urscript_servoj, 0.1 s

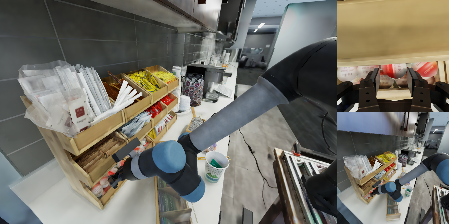R joints -160 -43 94 -188 -100 15, 726 360 73, 74 9 -67, 4 -100 -8, 37. Camera 418 536 504, 42 -77 -47, -87 -49 2
servoj([-2.7939, -0.7539, 1.6372, -3.2827, -1.7441, 0.2632])
rq_move(144)

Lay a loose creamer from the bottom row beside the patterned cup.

servoj([-2.8011, -0.7335, 1.6002, -3.2668, -1.7401, 0.2587])
